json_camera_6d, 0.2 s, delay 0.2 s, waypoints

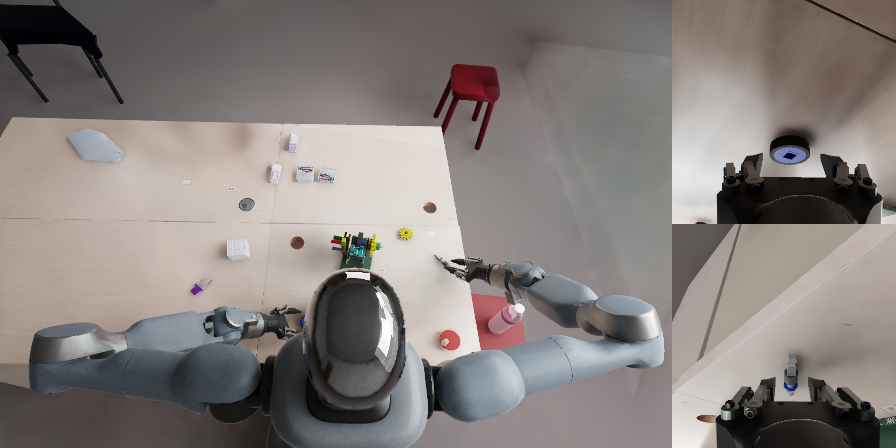R 396 141 1350, -51 -9 85, -73 57 -38, 35. L -106 311 1239, 64 14 75, -38 -80 47, 64. Camera 1247, 1 -52 -85
{"right": {"position": [0.396, 0.141, 1.350], "rotation": [0.454, 0.813, 0.364, -0.727, 0.574, -0.375], "gripper": 0.035}, "left": {"position": [-0.106, 0.311, 1.239], "rotation": [-0.667, 0.589, 0.457, -0.380, -0.796, 0.472], "gripper": 0.064}}

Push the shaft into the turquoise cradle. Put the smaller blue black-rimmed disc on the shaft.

{"right": {"position": [0.390, 0.141, 1.365], "rotation": [0.471, 0.807, 0.356, -0.720, 0.585, -0.374], "gripper": 0.034}, "left": {"position": [-0.096, 0.315, 1.252], "rotation": [-0.667, 0.591, 0.454, -0.382, -0.794, 0.473], "gripper": 0.065}}
